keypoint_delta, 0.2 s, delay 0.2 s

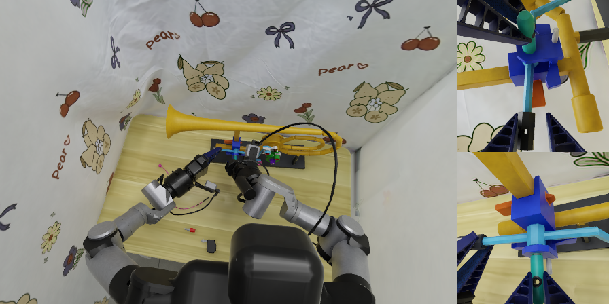R 44 1111 465, -22 65 72, 92 39 -6, 12. L -20 1110 508, 76 5 65, -10 99 4, 28. Camera 1292, 1 91 41, 100 -1 0

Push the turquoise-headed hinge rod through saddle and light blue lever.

R500500502510504499489495501 L500500500500504500501495500
